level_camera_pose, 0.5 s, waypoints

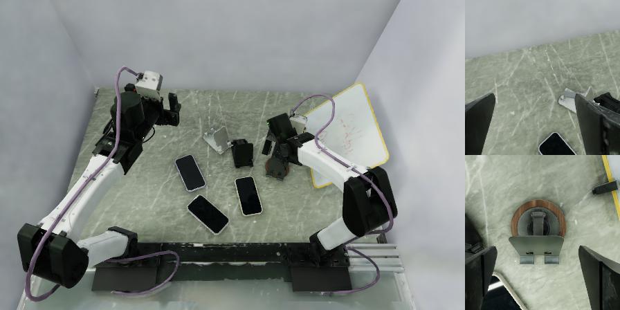R 227 851 535, 22 78 59, 94 -1 -34, 87. L -169 637 571, 25 17 95, 97 -2 -25, 87. Camera 965, 4 85 52, 100 -5 0
R557713384522578559594499466087 L458659393525517595597498475087

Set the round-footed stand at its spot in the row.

R557726384520578560595500468087
